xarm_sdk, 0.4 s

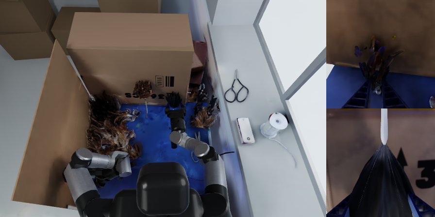R 685 -119 122, 97 3 -24, -3 100 0, 71. L 209 411 40, -22 84 -49, 98 21 -7, 16. Camera -28 -31 1312, 49 -1 -87, -4 -100 -1
right.set_servo_cartesian([685.4, -119.4, 121.9, 178.8, 76.2, -179.4])
right.set_gripper_position(582)
left.set_servo_cartesian([209.0, 411.2, 39.7, -172.1, -60.3, 95.3])
left.set_gripper_position(131)

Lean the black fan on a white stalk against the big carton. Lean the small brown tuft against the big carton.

right.set_servo_cartesian([685.4, -121.2, 121.5, 178.9, 76.2, -179.4])
right.set_gripper_position(533)
left.set_gripper_position(78)
